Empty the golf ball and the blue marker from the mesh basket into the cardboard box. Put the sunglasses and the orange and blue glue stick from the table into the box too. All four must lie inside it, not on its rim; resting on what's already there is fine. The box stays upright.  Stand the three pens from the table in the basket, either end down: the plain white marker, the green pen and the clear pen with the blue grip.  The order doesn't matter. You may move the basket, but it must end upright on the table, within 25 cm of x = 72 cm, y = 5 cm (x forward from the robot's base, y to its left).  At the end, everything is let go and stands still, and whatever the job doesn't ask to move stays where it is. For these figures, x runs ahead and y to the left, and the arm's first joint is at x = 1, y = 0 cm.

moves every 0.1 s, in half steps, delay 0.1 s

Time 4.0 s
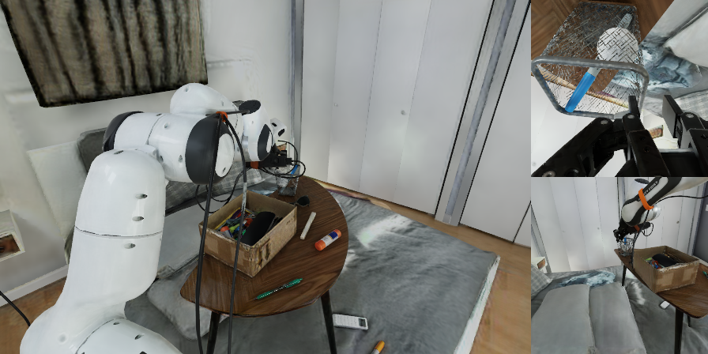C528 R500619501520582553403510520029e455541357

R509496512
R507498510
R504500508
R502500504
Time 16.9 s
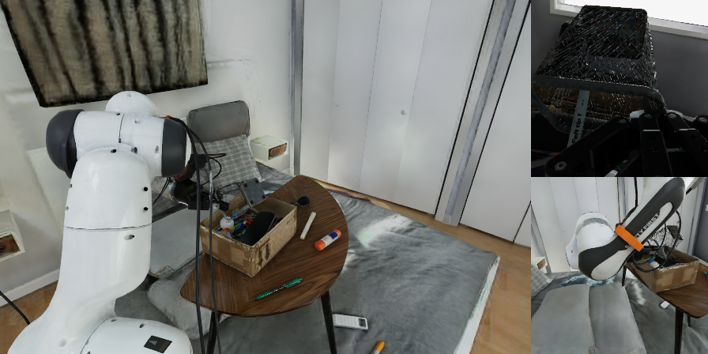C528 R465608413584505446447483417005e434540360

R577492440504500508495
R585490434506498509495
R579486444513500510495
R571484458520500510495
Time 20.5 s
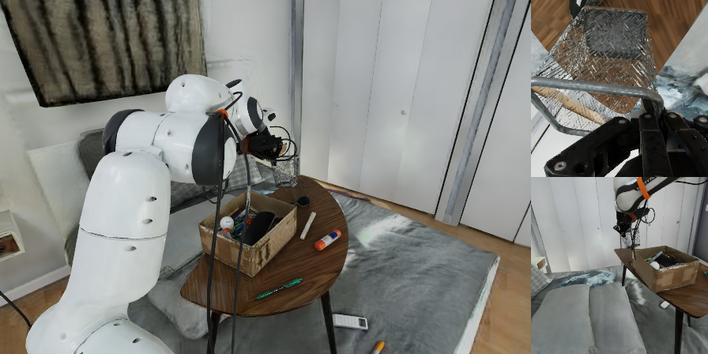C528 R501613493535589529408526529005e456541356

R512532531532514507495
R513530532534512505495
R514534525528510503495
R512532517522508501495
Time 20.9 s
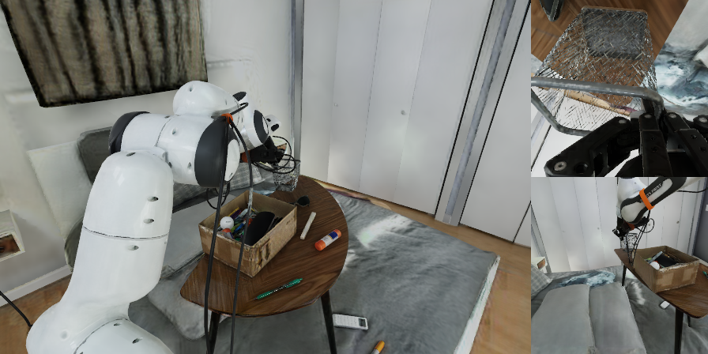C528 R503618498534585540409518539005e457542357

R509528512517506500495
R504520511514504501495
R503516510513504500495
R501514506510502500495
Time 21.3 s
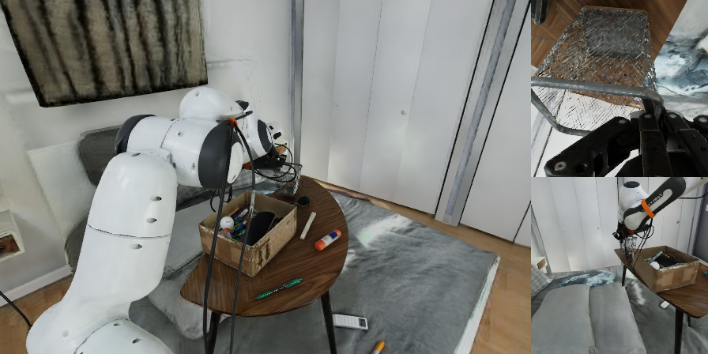C528 R504623500534583544411514543005e458544358

R500516503508502499495
R499518502506500499495
R499512502
R499508502
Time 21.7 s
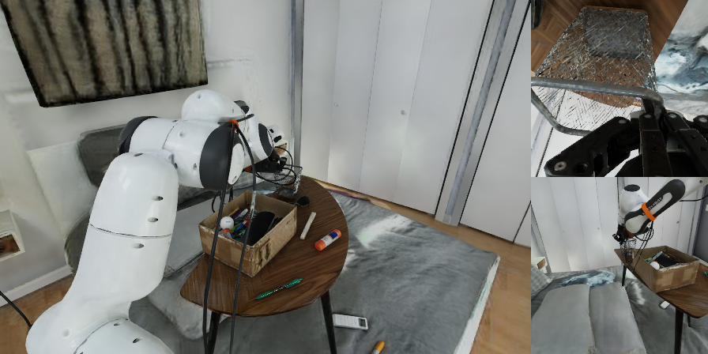C528 R504625500534583545411513543005e459544359

R499502502507500498495
R499500502507500498495
hold
hold
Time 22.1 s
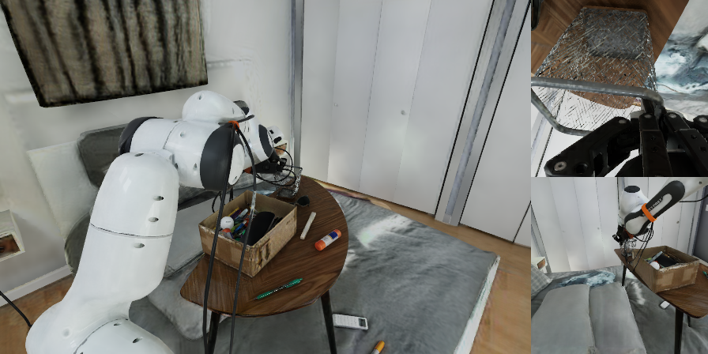C528 R504626501534583545411513543005e459545359

hold
hold
R501498496
R499498494
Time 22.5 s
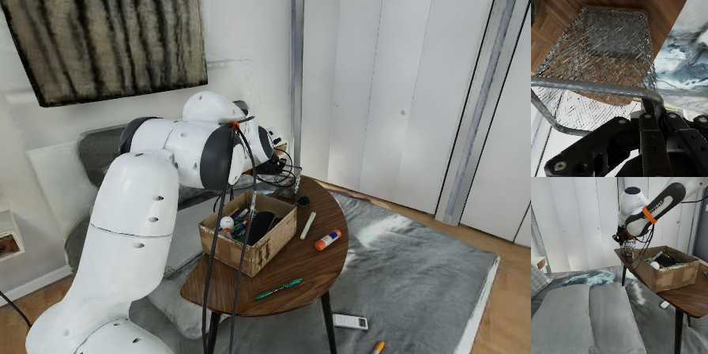C528 R504626501534581547411512544005e459545359

R500498493
R500498493
R500498493497500500520
R501498496497500500520
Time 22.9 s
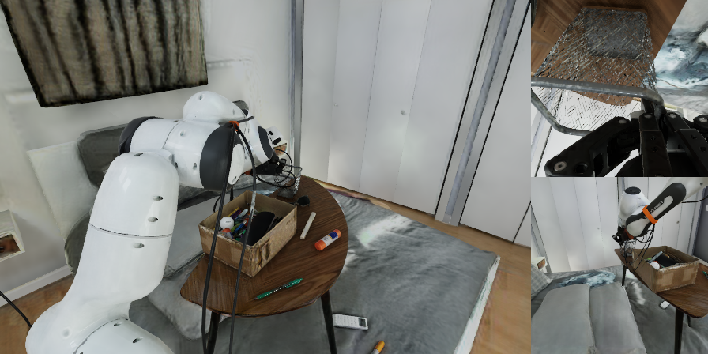C528 R504626501534581548411512544005e459545359

R501498496497500500520
R502500497497500500511
hold
hold
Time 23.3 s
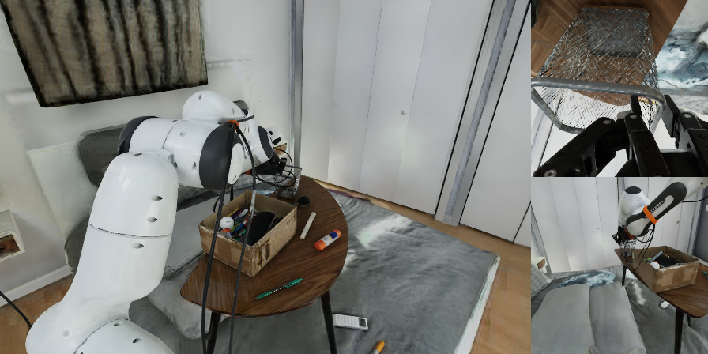C528 R504626501535581548411512544025e459544359

hold
hold
R496500502
hold
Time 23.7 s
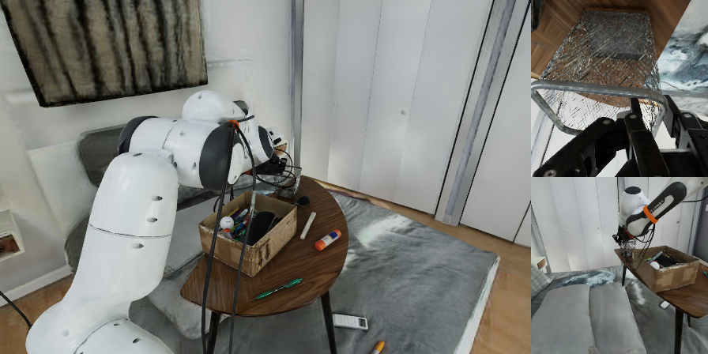C528 R505626500535581547411513544026e459544359

hold
hold
R502484501
R500468500
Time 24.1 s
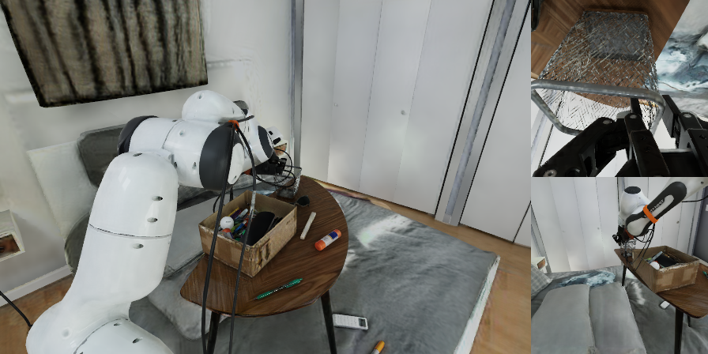C528 R504626500535582546411513543026e459544359

R496448492502502504500
R495432484501504508500
R493442460498510519500
R493458440496514529500
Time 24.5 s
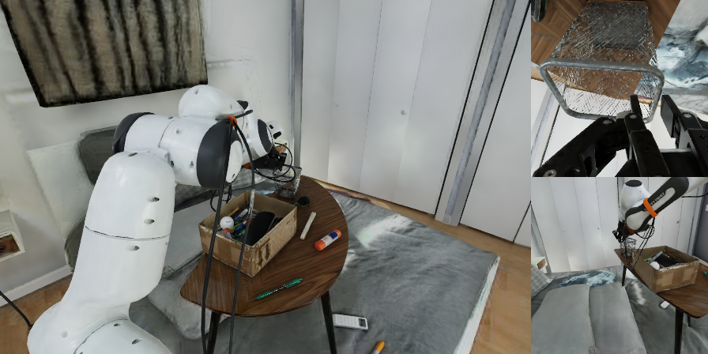C528 R504619499533582546411510545026e458542356

R496480419494516538506
R497496408493518542506
R506512402494518541514
R509520402494518538509
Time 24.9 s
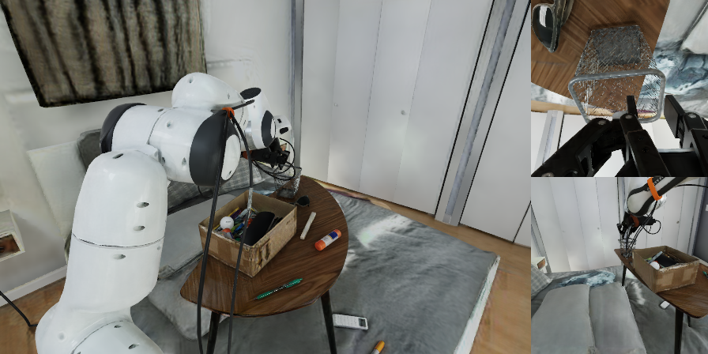C528 R504614489520589542414495552033e458537349

R516530405495518534519
R520534410495518534512
R529538422495518534518
R533540432495518536509
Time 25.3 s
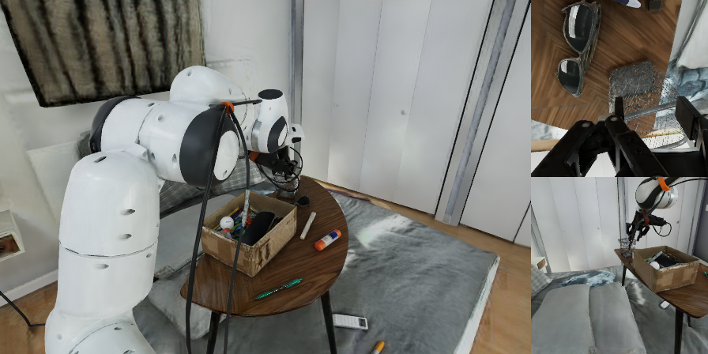C528 R506618476506592538421481559053e459533343

R543540450496520539511
R549542464494522541500
R541532486497516530500
R540532503497516530500
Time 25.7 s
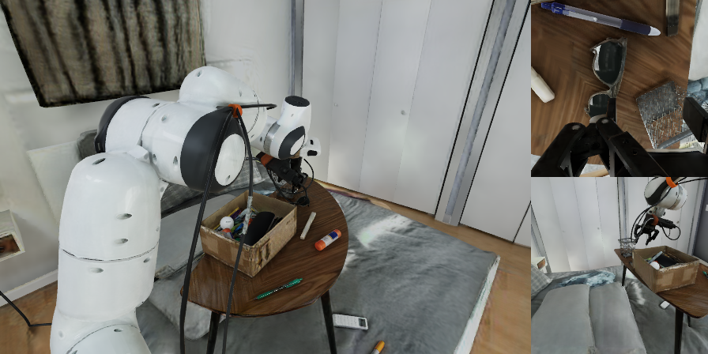C528 R511624466491594534432469566064e462533341

R540530513498514529500
R541530516498514529500
R540526517500514523500
R532526517500510517500
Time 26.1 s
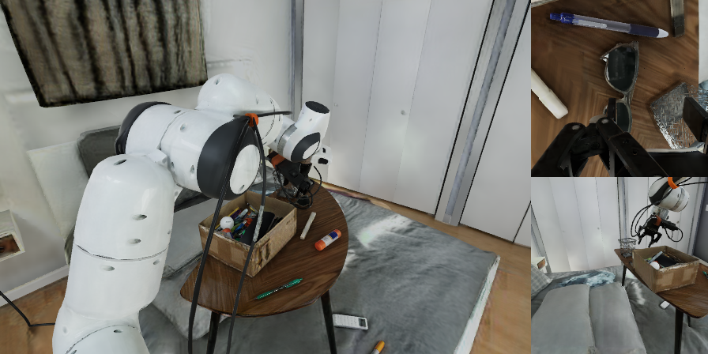C528 R515628465481592533440462571064e467537343

R525526516502508511500
R520524517501506508500
R518524513501506508500
R519524512501506506500
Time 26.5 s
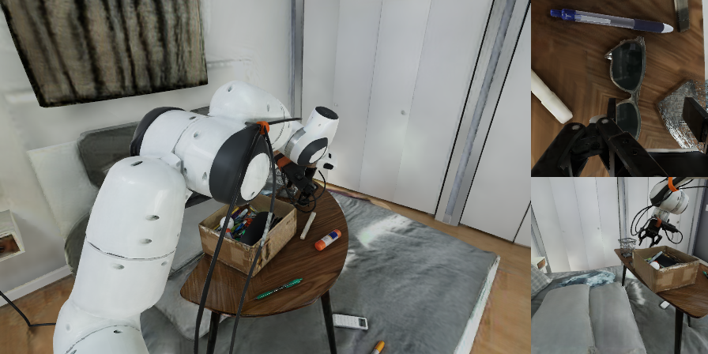C528 R517631466477591533444460572064e471539344

R520526510501506506500
R520522510501506506500
R519516512502506504500
R519512512502506504500
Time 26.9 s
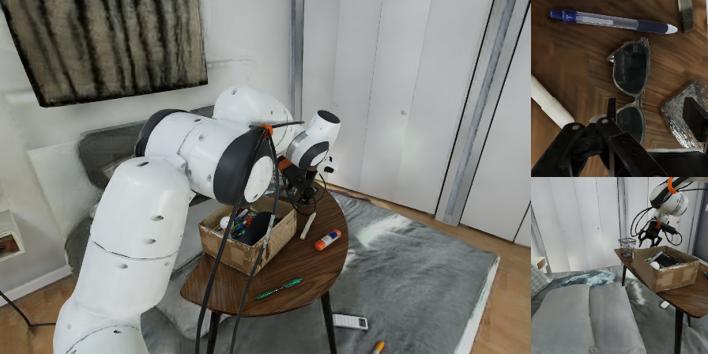C528 R517633466475591533445459573064e472540345

R519508512
R519508512
R518508509
R517508508
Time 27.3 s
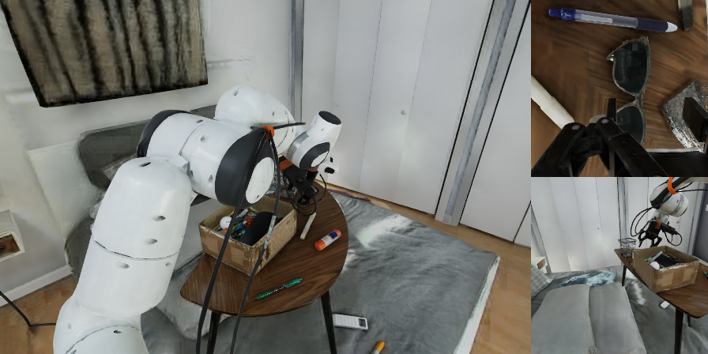C528 R518633466475591533446458573064e472541345

R512508507
R506504505
R502500504
hold
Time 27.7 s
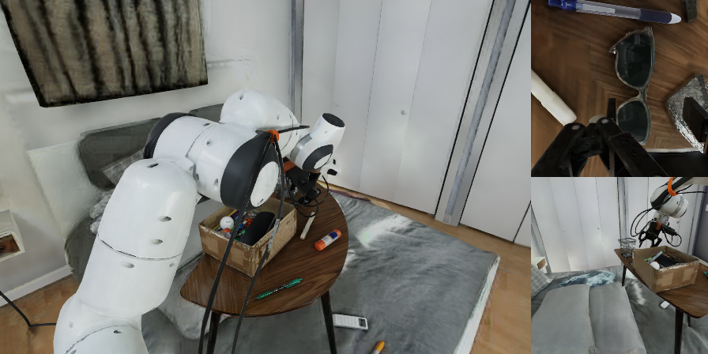C528 R519635467474590534447457573064e474542346

hold
hold
hold
hold
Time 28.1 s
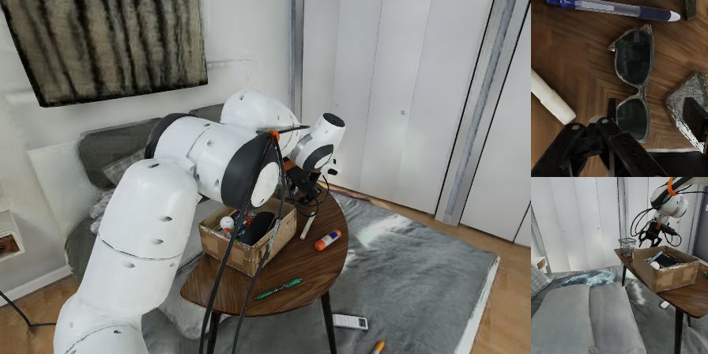C528 R520634467474590535447457573064e474543346

hold
hold
hold
R501500496
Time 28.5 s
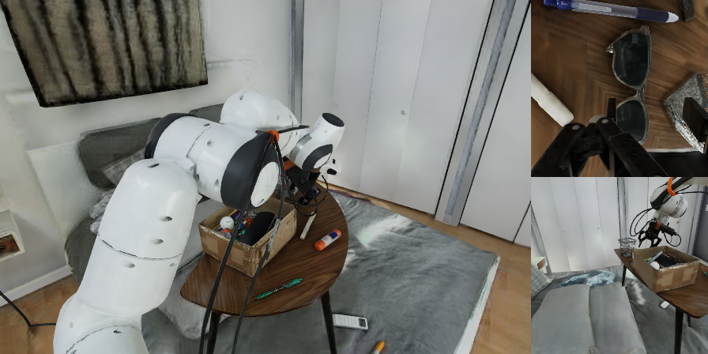C528 R519634468474590535448457573064e474543346

R502500494
R501500496
R501500496
hold
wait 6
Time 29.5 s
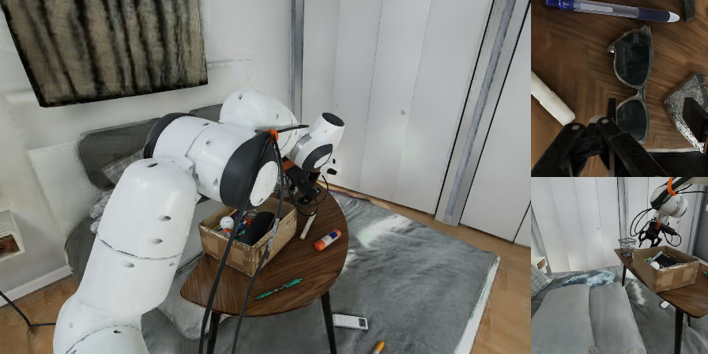C528 R519634467475590534448457574064e474542346

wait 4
R502504501
R502508501
R500518503
R501528506
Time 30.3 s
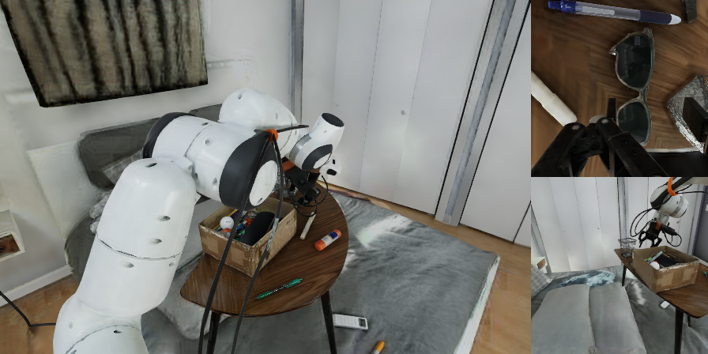C528 R519635467475591534448458574064e474542346

R501536506
R501540508
R502544511
R502544514503496500500
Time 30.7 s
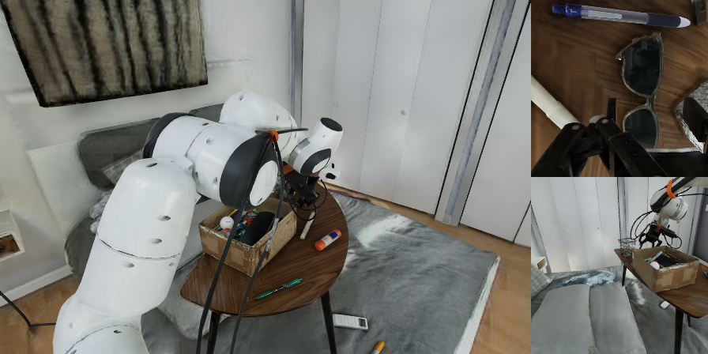C528 R519638466475591534448458575064e474543346

R504540515
R505534514
R505522514503496500460
R505516514503496500460
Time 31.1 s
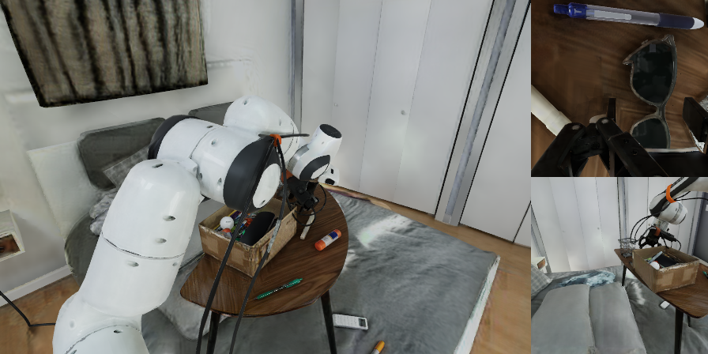C528 R518643466475591533448458574064e475544347

R505510514503496500460
R505508514503496500460
R506508512503496500460
R503518510500496500468
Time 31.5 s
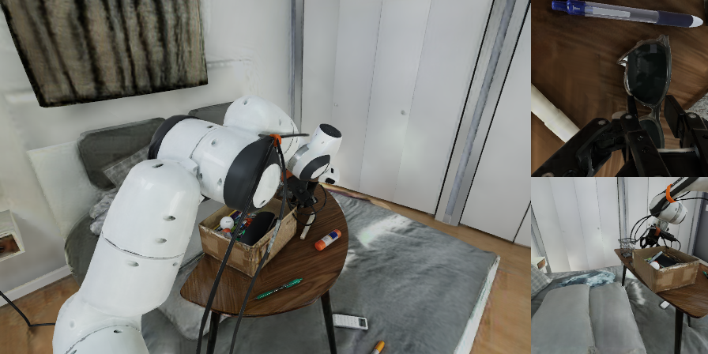C528 R519642467475591534448458574028e475544347

R502530507499496502476
R501536506499498502480
R502536504499498502482
R502538504499498502483
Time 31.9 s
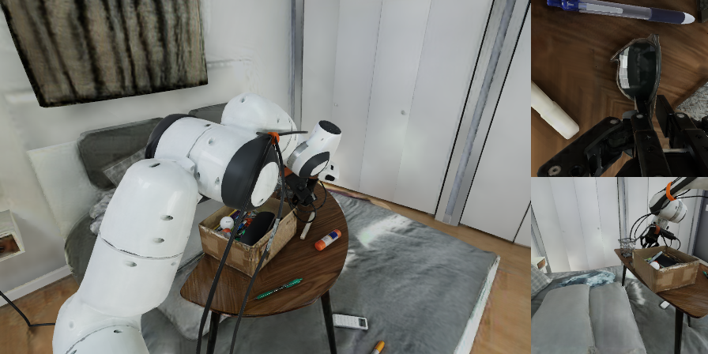C528 R519640467476591535447458574016e474543347

R503538502499498502484
R503538502498498503485
R503540500498498503488
R504542498
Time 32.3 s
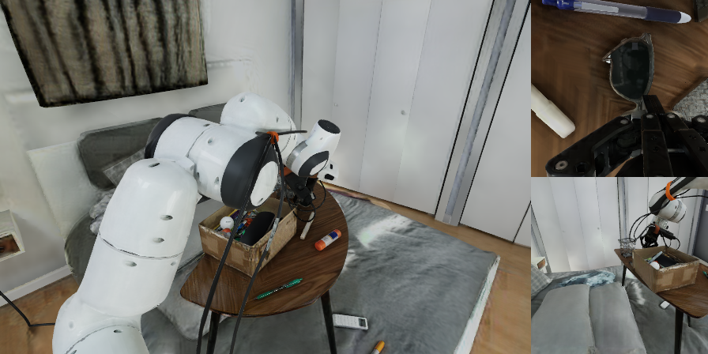C528 R518639468476591535447458573003e474543347

R504542498
R504542498
R504542498
R504542498
R504542498
R504542498
R504542498
R509530492
R514520485
R515484476
R516450469498494503500
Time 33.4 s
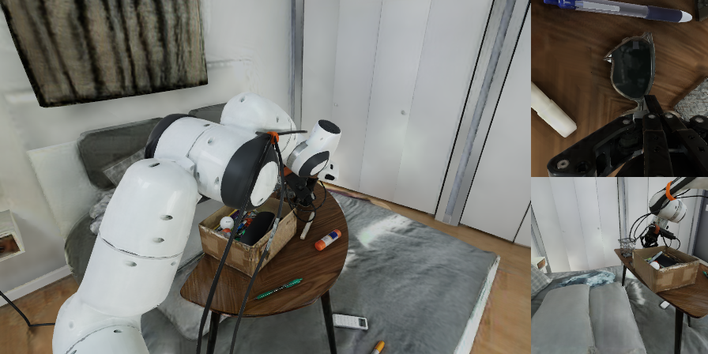C528 R519639468477591535447458573000e474543347

R508404469500490503500
R501364468500488503500
R492352464502486501500
R483358460503486502500
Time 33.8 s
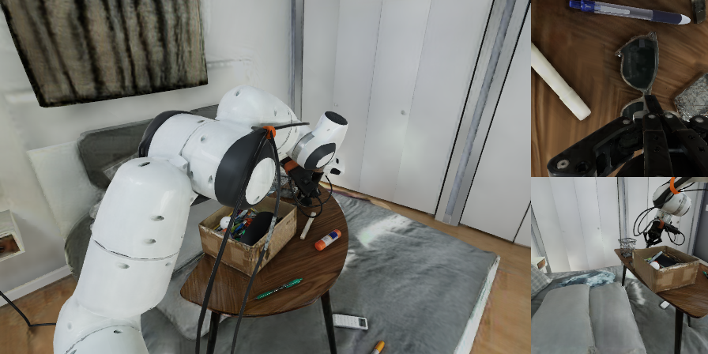C528 R522633463476591533446459573000e473541345

R473384452503484502500
R468406446502482504500
R458434436500480503500
R450454430500478503500
